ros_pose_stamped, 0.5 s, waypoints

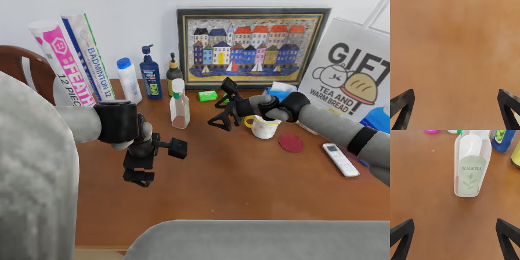R 566 -7 123, 28 82 -49, 95 -32 1, 89. L 348 189 115, -1 1 -100, -100 -1 1, 89. Base. Camera 62 59 566, 69 0 -72, 0 -100 0
right_pose: {position: {x: 0.5661, y: -0.0071, z: 0.1233}, orientation: {x: -0.701, y: -0.506, z: -0.412, w: 0.289}}
right_gripper: {position: 0.0888}
left_pose: {position: {x: 0.3479, y: 0.1886, z: 0.1147}, orientation: {x: -0.710, y: 0.704, z: 0.007, w: 0.001}}
left_gripper: {position: 0.0893}
base: {forward: 0.0000, left: 0.0000, turn_left: 0.000}

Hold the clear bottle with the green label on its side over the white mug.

right_pose: {position: {x: 0.5985, y: 0.0211, z: 0.1242}, orientation: {x: -0.685, y: -0.467, z: -0.462, w: 0.315}}
left_pose: {position: {x: 0.3479, y: 0.1888, z: 0.1147}, orientation: {x: -0.711, y: 0.704, z: 0.007, w: 0.002}}
base: {forward: -0.0002, left: -0.0001, turn_left: 0.000}
